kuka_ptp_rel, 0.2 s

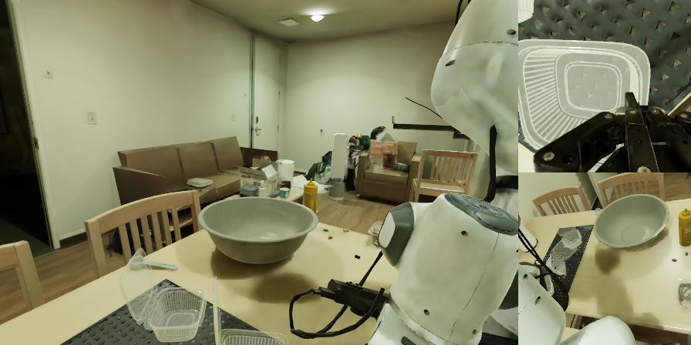R joints 42 20 16 -138 -54 167 -16, 249 462 39, 21 14 -97, -80 -55 -26, 3. Camera 229 747 463, 54 -81 -23, -83 -56 2

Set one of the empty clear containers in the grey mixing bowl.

PTP_REL {A1 -1.56, A2 -2.12, A3 1.99, A4 -0.98, A5 3.49, A6 -0.99, A7 -3.17}
GRIP(0.1)
